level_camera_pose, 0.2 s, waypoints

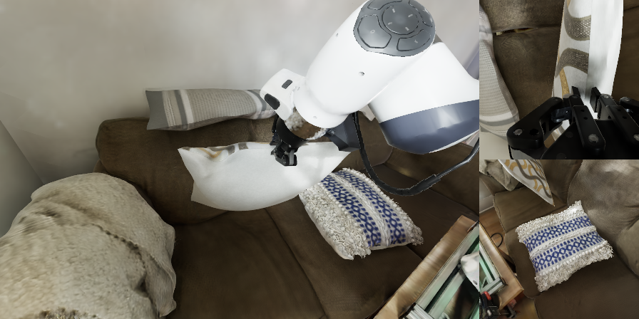R 104 260 426, -12 79 61, 11 62 -78, 19. Camera 937, 3 57 82, 100 -6 0
R526565356488579561511562422019

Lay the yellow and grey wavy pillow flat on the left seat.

R521572353485578561511563423000
